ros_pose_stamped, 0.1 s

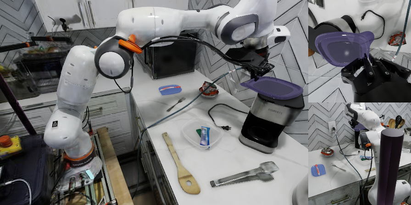R 773 -214 268, 41 -1 -91, -1 100 -1, 15. Camera 116 -563 578, 35 73 -58, 89 -45 -3
pose: {position: {x: 0.7733, y: -0.2139, z: 0.2676}, orientation: {x: -0.005, y: 0.978, z: -0.004, w: 0.209}}
gripper: {position: 0.0148}

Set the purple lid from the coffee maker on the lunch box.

pose: {position: {x: 0.7714, y: -0.2129, z: 0.2676}, orientation: {x: -0.003, y: 0.979, z: -0.001, w: 0.205}}
gripper: {position: 0.0002}
